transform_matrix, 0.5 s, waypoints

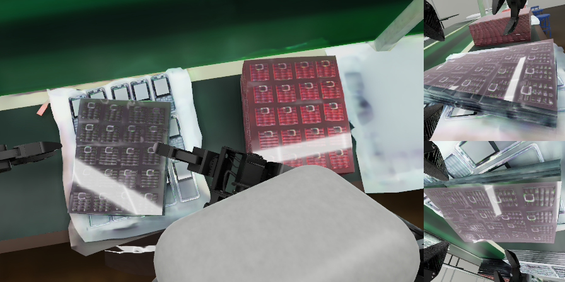R 319 127 138, 44 71 -55, 11 56 82, 92. L 362 388 139, 19 -82 -53, 9 56 -83, 92. Camera 152 33 882, 22 -3 -97, -15 -99 0
right matrix: -0.890 0.113 0.442 0.319 0.425 0.561 0.710 0.127 -0.168 0.820 -0.548 0.138; gripper: 0.092
left matrix: -0.979 0.086 0.187 0.362 -0.109 0.556 -0.824 0.388 -0.175 -0.827 -0.534 0.139; gripper: 0.092

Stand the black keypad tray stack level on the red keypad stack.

right matrix: -0.895 0.096 0.435 0.319 0.407 0.571 0.713 0.146 -0.179 0.815 -0.550 0.084
left matrix: -0.979 0.099 0.180 0.359 -0.094 0.562 -0.822 0.367 -0.182 -0.821 -0.540 0.087
